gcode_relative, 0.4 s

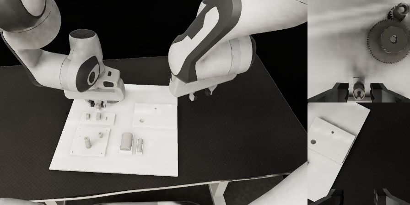R 428 -179 171, 0 0 -100, 34 -94 0, 38. L 538 149 35, 0 0 -100, -13 -99 0, 27. Camera -122 3 726, 69 -5 -73, -7 -100 0

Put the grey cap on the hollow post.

T1 G91 G1 X0.0 Y0.0 Z0.0 A0.0 B0.0 C0.0 S40.4
T2 G91 G1 X-10.2 Y14.6 Z34.8 A-0.3 B0.1 C-1.0 S25.2
